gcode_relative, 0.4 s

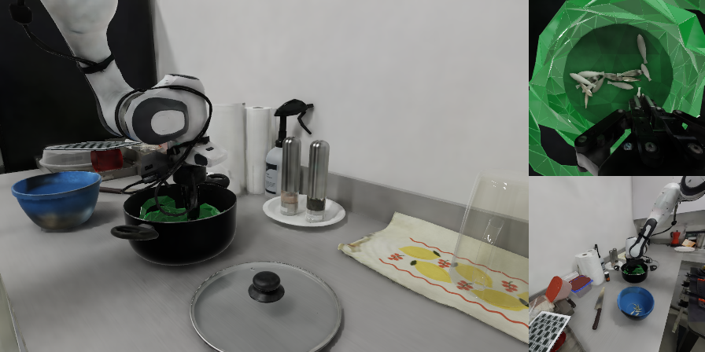R 625 29 28, 3 5 -100, 44 89 6, 10. Camera 239 -596 368, 68 68 -29, 71 -70 2

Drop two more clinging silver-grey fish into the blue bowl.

G91 G1 X12.3 Y-7.5 Z75.4 A-1.7 B0.9 C-0.2 S0.1
